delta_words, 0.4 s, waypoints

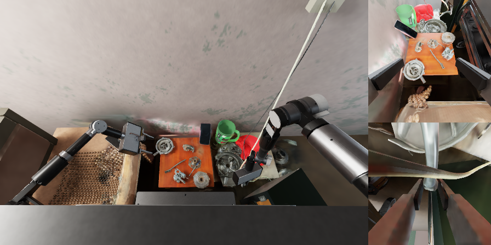R 357 1017 180, 12 95 -28, 94 -1 34, 20. L -192 815 353, 71 71 1, 1 1 -100, 82. Base. Camera 1081, -1 85 52, 100 1 0

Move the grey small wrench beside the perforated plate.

R right 1 down 1 near 9 cw 4 close 6 L right 0 tipaway 0 B500500500
